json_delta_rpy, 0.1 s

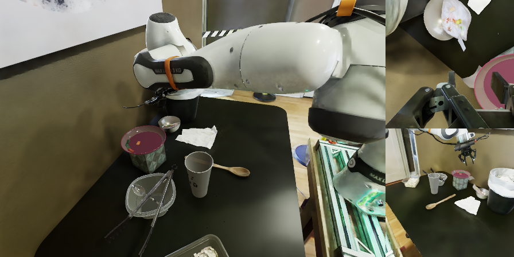R 756 -24 280, 32 -28 -91, -52 75 -41, 50. Camera 359 558 645, 32 -74 -60, -93 -38 -2

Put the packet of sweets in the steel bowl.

{"arm": {"position": {"x": 0.5, "y": -0.2, "z": -0.4}}}
